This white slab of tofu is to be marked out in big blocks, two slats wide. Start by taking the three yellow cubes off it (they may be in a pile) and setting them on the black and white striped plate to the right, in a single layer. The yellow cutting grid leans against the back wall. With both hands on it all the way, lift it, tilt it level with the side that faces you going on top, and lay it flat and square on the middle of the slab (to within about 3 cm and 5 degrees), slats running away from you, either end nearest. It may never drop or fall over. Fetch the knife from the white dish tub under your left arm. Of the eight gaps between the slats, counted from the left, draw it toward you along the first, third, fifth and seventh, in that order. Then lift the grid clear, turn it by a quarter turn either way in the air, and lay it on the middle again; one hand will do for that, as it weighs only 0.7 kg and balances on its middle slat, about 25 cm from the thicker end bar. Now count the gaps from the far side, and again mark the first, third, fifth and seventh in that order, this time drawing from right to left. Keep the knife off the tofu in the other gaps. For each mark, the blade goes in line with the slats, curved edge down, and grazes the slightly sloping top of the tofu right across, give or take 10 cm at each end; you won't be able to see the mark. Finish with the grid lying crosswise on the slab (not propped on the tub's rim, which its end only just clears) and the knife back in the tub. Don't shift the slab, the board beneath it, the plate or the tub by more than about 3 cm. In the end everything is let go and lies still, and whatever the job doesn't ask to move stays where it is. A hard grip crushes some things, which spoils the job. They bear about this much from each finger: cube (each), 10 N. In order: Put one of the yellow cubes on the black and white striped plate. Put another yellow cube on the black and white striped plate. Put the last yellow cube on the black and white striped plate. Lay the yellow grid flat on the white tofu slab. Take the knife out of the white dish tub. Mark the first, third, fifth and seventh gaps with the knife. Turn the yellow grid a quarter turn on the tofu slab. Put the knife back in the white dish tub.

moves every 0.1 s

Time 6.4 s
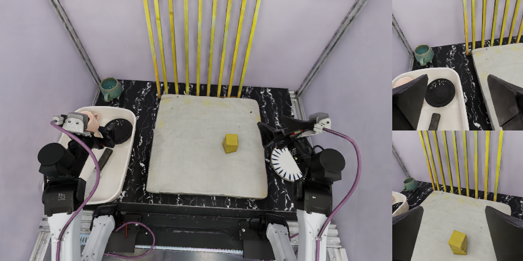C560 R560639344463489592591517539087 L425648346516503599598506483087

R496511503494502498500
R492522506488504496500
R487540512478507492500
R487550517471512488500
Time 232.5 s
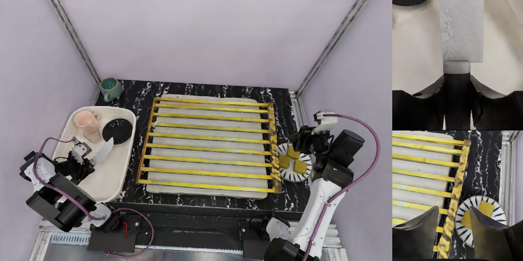C560 R596672348489543590599500512043 L391723333545569556577501436031

hold
hold
hold
hold
L500509499
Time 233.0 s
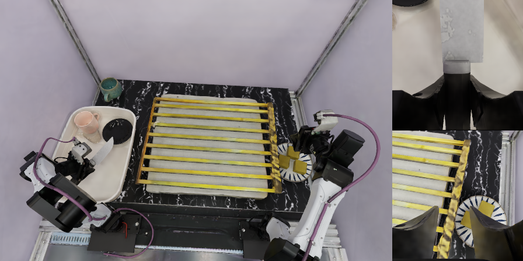C560 R596672348489543590599500512043 L391723333545569556577501436031

L500518499
L499527499
L497532500
L495534502
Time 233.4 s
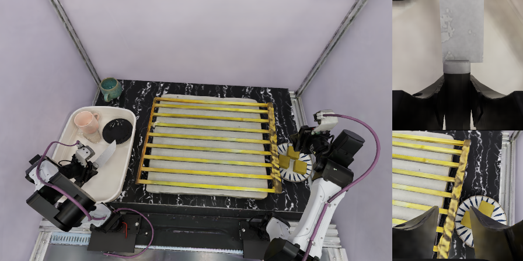C560 R596672348489543590599500512043 L393730332546569556577500436031

L494534503
L493529504
L493525504
L494522503
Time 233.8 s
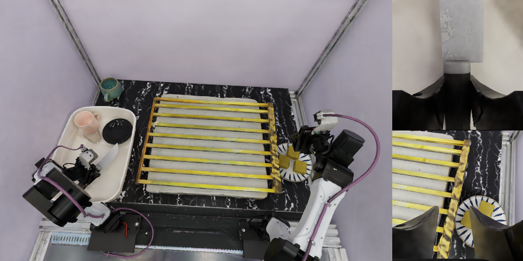C560 R596672348489543590599500512043 L392738333546569556577500436031

L495520502
L496515501
L497510501
L497506501
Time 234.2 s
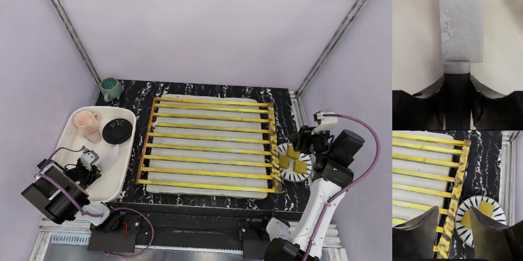C560 R596672348489543590599500512043 L391740333545569556577502436031

L498506500
L499506499
L500506499
L500505499
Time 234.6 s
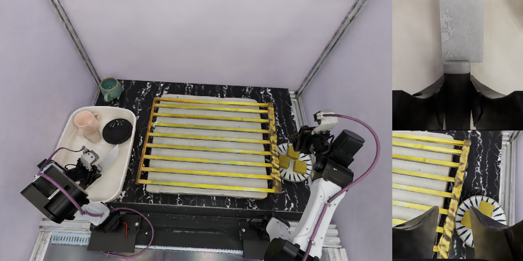C560 R596672348489543590599500512043 L391741333545569556577501436031

L500503499
L499503499
L499502499
hold
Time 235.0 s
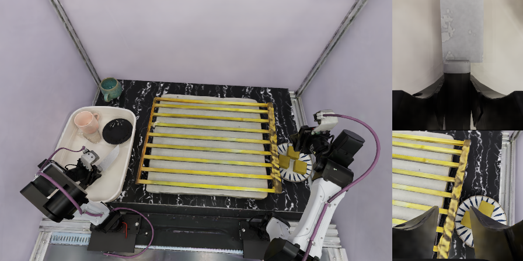C560 R596672348489543590599500512043 L391742333546569556577501436031

hold
hold
L499500499499501501523
L499500499499501501523
L499490499499501501522
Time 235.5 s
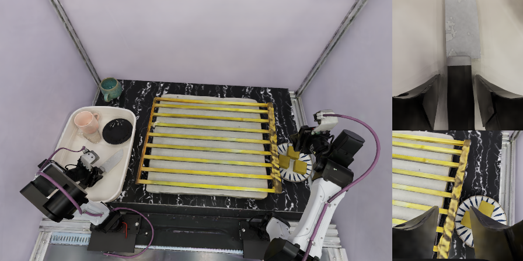C560 R596672348489543590599500512043 L391742333546569556577501436052

L498480500
L498467500
L498457500
L500446498
